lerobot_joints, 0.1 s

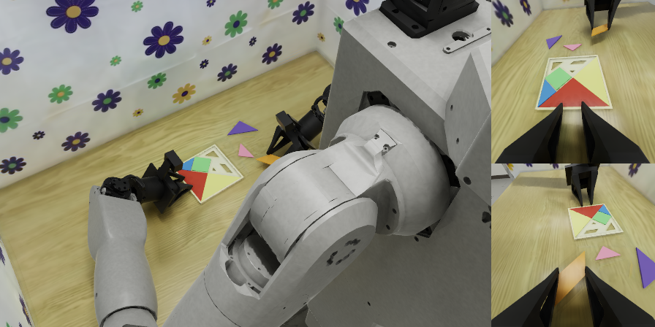R joints 10 -13 11 103 24 -12 77, 397 -32 38, 3 82 -58, 100 -7 -4, 42. L joints -2 40 -19 -91 4 -3 63, 460 191 17, 11 -82 -56, -99 -7 -8, 30. Camera -206 431 1068, 50 -31 -81, -53 -85 0
{"right_j1.pos": 10.3, "right_j2.pos": -12.9, "right_j3.pos": 11.0, "right_j4.pos": 103.5, "right_j5.pos": 23.5, "right_j6.pos": -12.2, "right_j7.pos": 77.3, "right_grip.pos": 47, "left_j1.pos": -2.0, "left_j2.pos": 40.0, "left_j3.pos": -19.0, "left_j4.pos": -91.0, "left_j5.pos": 3.8, "left_j6.pos": -3.5, "left_j7.pos": 63.3, "left_grip.pos": 33}

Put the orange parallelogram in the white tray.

{"right_j1.pos": 9.6, "right_j2.pos": -10.9, "right_j3.pos": 14.9, "right_j4.pos": 103.5, "right_j5.pos": 21.5, "right_j6.pos": -19.1, "right_j7.pos": 66.0, "right_grip.pos": 39, "left_j1.pos": -2.2, "left_j2.pos": 40.1, "left_j3.pos": -19.0, "left_j4.pos": -91.2, "left_j5.pos": 3.7, "left_j6.pos": -3.0, "left_j7.pos": 63.2, "left_grip.pos": 34}
